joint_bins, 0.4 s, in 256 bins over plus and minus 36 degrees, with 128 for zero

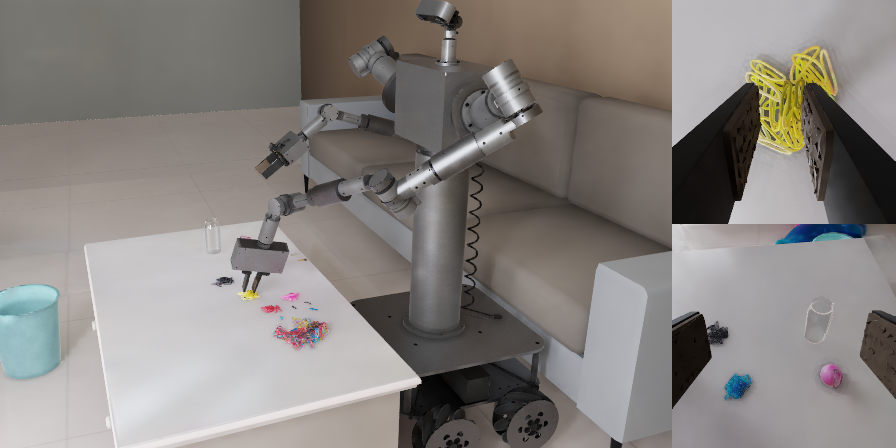R joints 61 -106 -68 -134 32 54 -9, 377 -437 292, 80 1 -60, -2 -100 -4, 78. L joints 22 122 -31 -26 -51 45 28, 509 -125 32, 22 -33 -92, -97 1 -23, 21. Camera 895 1678 897, -32 -88 -34, -94 34 0

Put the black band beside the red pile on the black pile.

128 128 128 128 128 128 128 255 128 122 128 117 130 133 122 132
